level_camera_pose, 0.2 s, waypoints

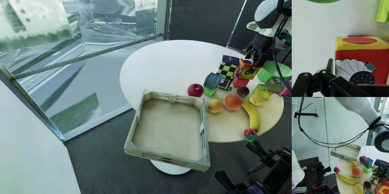R 519 408 606, -1 100 0, -18 0 -98, 88. Camera 518, 0 72 69, 100 0 0
R630602402499600500482500402088

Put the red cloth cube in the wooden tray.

R630602401499600500482500402047
